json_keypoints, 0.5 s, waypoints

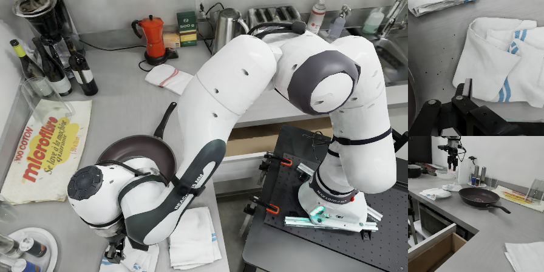R 501 388 179, -1 3 -100, -25 97 4, 80. Camera 220 507 976, 22 -55 -81, -93 -38 0
{"arm": {"points": [502.8, 384.3, 299.0, 513.7, 340.1, 177.3, 488.5, 436.8, 180.9]}}

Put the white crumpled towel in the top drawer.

{"arm": {"points": [513.2, 402.8, 293.1, 523.1, 354.1, 173.0, 502.1, 451.8, 173.2]}}
